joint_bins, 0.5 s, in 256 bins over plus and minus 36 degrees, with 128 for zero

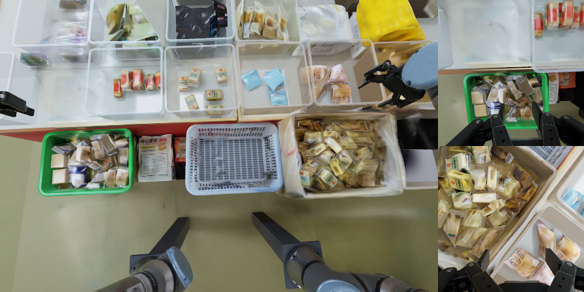R joints -98 -112 -80 -79 91 -135, 616 -515 222, -2 2 -100, 80 60 0, 87. L joints -53 -110 -76 -84 90 37, 588 585 272, 0 0 -100, 0 -100 0, 47. Camera 381 37 728, 17 -4 -98, -6 -100 3

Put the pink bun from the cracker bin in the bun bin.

128 128 128 128 128 128 255 128 128 128 128 128 128 136
